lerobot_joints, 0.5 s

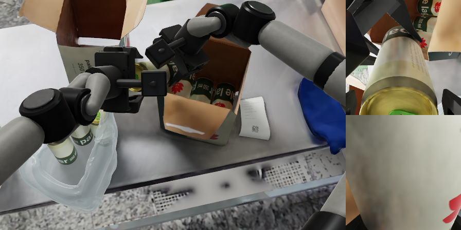R joints -76 44 -64 -87 25 -5 -73, 476 -48 313, -11 54 -83, 87 45 18, 56. L joints -104 58 -88 -116 36 10 -29, 428 13 393, 43 -56 -71, -79 16 -60, 72. Camera -8 40 1100, 43 -10 -90, -22 -98 0
{"right_j1.pos": -75.6, "right_j2.pos": 44.3, "right_j3.pos": -64.3, "right_j4.pos": -87.2, "right_j5.pos": 24.8, "right_j6.pos": -4.8, "right_j7.pos": -72.8, "right_grip.pos": 62, "left_j1.pos": -103.8, "left_j2.pos": 58.4, "left_j3.pos": -88.2, "left_j4.pos": -116.4, "left_j5.pos": 36.0, "left_j6.pos": 10.4, "left_j7.pos": -28.8, "left_grip.pos": 80}

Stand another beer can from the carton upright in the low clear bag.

{"right_j1.pos": -75.6, "right_j2.pos": 44.4, "right_j3.pos": -64.3, "right_j4.pos": -87.2, "right_j5.pos": 24.8, "right_j6.pos": -4.8, "right_j7.pos": -72.7, "right_grip.pos": 47, "left_j1.pos": -103.5, "left_j2.pos": 57.6, "left_j3.pos": -88.2, "left_j4.pos": -115.8, "left_j5.pos": 35.7, "left_j6.pos": 10.8, "left_j7.pos": -28.6, "left_grip.pos": 50}
